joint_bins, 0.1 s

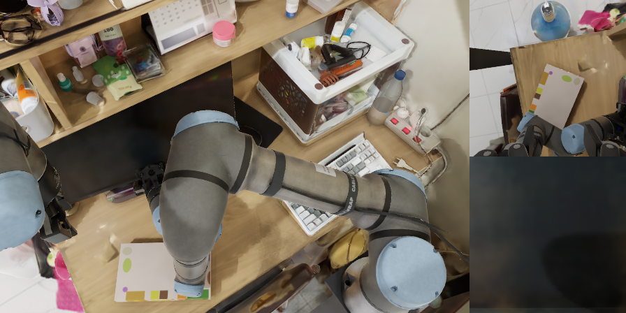R joints -39 -160 -105 30 45 44, 644 -21 40, 81 -12 -58, -15 -99 1, 50. L joints -89 -78 -107 -90 91 -81, 384 179 493, -7 1 -100, 99 -16 -7, 52. Camera 36 52 1127, 42 -26 -87, -53 -85 0

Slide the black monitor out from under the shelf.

129 128 126 129 127 129 28 128 128 128 128 128 128 151
